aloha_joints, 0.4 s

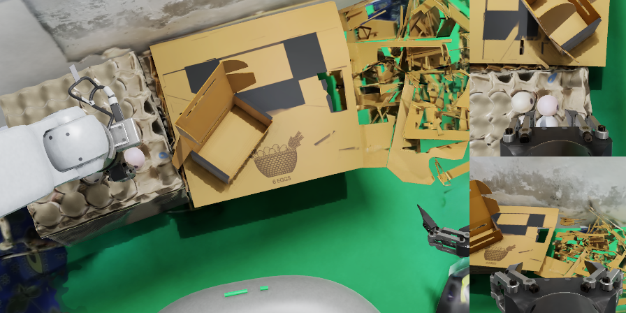R joints -111 78 72 136 15 -36 -41, 298 -336 381, 78 21 -60, 25 -97 -1, 97. L joints -42 -46 109 -101 -61 36 14, 460 194 262, 17 -12 -98, -96 -22 -14, 46. Camera 153 32 1382, 25 -3 -97, -12 -99 0
[-0.734, -0.809, 1.907, -1.756, -1.071, 0.625, 0.247, 0.48, -1.932, 1.359, 1.262, 2.374, 0.262, -0.623, -0.722, 1.00]

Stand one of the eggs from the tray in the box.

[-0.707, -0.964, 1.937, -1.719, -1.215, 0.726, 0.103, 0.47, -1.932, 1.359, 1.262, 2.374, 0.262, -0.623, -0.722, 1.00]
